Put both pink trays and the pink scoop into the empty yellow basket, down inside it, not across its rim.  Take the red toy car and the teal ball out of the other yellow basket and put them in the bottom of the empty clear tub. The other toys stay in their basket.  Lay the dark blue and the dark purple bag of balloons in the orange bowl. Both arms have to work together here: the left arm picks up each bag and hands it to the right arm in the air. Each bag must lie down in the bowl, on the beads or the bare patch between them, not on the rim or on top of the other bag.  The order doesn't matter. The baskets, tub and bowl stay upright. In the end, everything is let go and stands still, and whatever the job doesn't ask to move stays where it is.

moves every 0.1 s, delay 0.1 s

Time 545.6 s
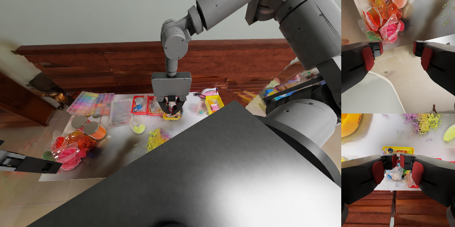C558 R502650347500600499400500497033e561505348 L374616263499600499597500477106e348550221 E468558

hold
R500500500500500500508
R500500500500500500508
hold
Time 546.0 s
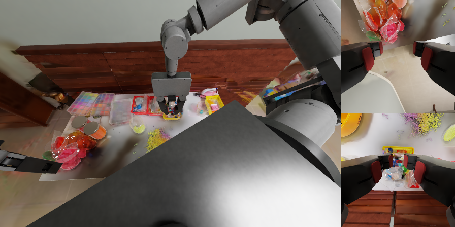C558 R502650347500600499400500497032e561505348 L374616263499600499597500477106e348550221 E468558

R500500500500500500518
hold
hold
R500500500500500500527
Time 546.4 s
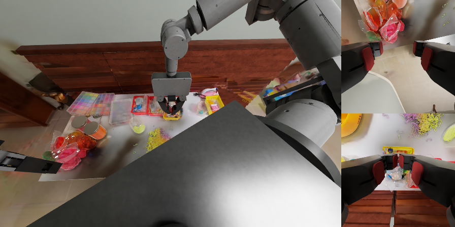C558 R502650347500600499400500497031e561505348 L374616263499600499597500477106e348550221 E468558

hold
R500499500500500500508
R500500500500500500509
hold
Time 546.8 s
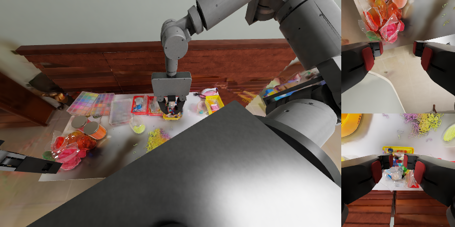C558 R502650347500600499400500497033e561505348 L374616263499600499597500477106e348550221 E468558

R500499500500500500516
hold
hold
R500500500500500500518
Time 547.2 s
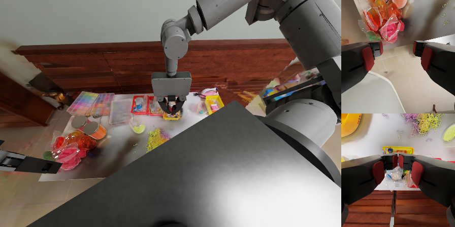C558 R502650347500600499400500497029e561505348 L374616263499600499597500477106e348550221 E468558

hold
R500500500500500500505
R500500500500500500521
hold
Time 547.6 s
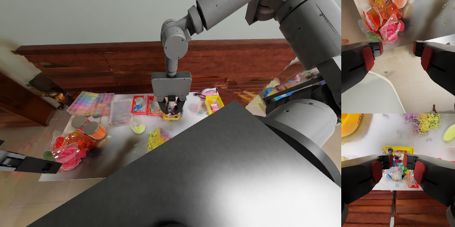C558 R502650347500600499400500497036e561505348 L374616263499600499597500477106e348550221 E468558

R500500500500500500511
R500500500500500500507
hold
R500500500500500500516
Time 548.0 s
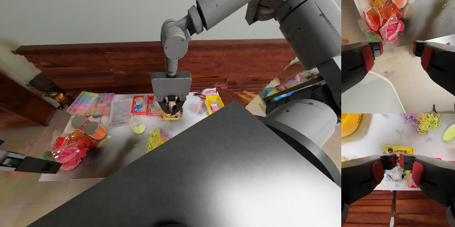C558 R502650347500600500400500497032e561505348 L374616263499600499597500477106e348550221 E468558

hold
hold
R500500500500500500516
hold
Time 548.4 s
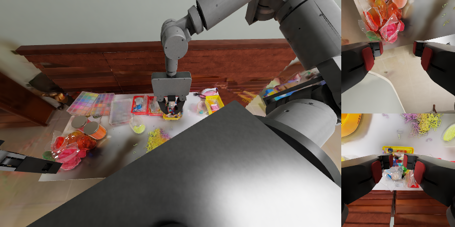C558 R502650347500600500400500497042e561505348 L374616263499600499597500477106e348550221 E468558

R501500500500500500506
R500499500500500500519
hold
R500500500500500500513
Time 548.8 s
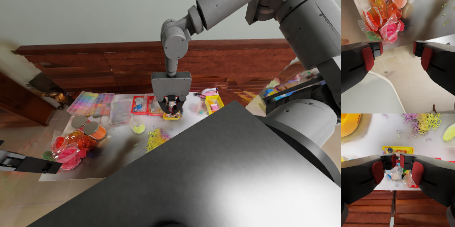C558 R502650348500600500400500497032e561505348 L374616263499600499597500477106e348550221 E468558

hold
hold
R500499500500500500518
hold
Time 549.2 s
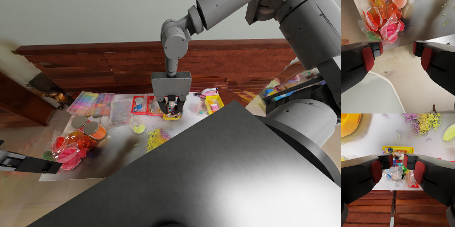C558 R502650348500600500400500497043e561505348 L374616263499600499597500477106e348550221 E468558

hold
R500500500500500500522
hold
R500500500500500500510
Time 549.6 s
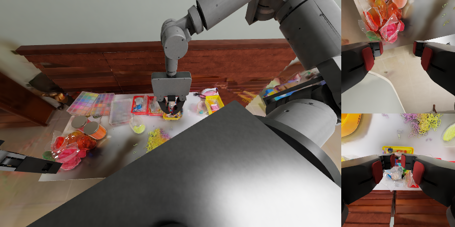C558 R502650348500600500400500497031e561505348 L374616263499600499597500477106e348550221 E468558

R500500500500500500511
hold
R500500500500500500516
hold
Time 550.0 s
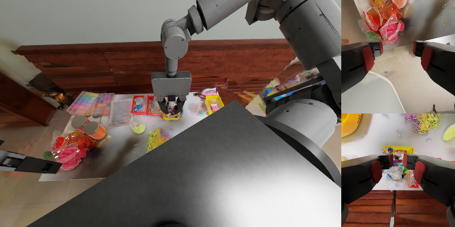C558 R502650348500600500400500497044e561505347 L374616263499600499597500477106e348550221 E468558

hold
R500500500500500500516
hold
R500500500500500500505
